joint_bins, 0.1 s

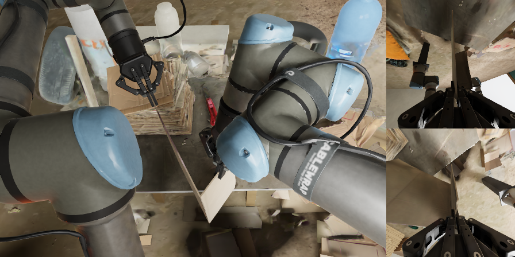R joints -41 -86 -99 -84 112 79, 329 30 308, -26 23 -94, -49 -87 -8, 4. L joints -79 -117 -56 -143 75 -8, 502 199 342, -59 -40 -70, 47 -87 10, 4. Camera 0 6 864, 62 13 -77, 8 -99 -10

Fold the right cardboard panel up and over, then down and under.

129 126 130 125 127 124 0 127 127 130 127 129 128 0
